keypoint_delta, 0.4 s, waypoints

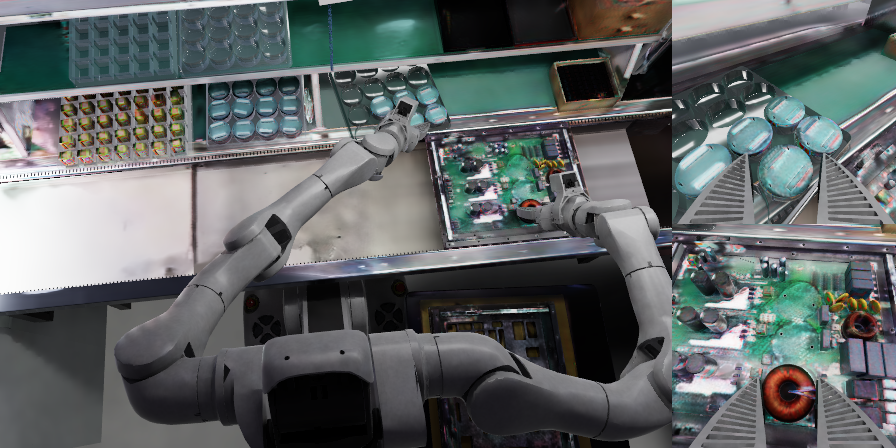R 477 1222 451, -8 91 41, 98 0 19, 57. L 183 1204 699, 36 67 65, 88 0 -48, 75. Camera 1252, -2 95 32, 100 2 0

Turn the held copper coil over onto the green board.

R501504501507499502494499499 L499503501503500498495500502
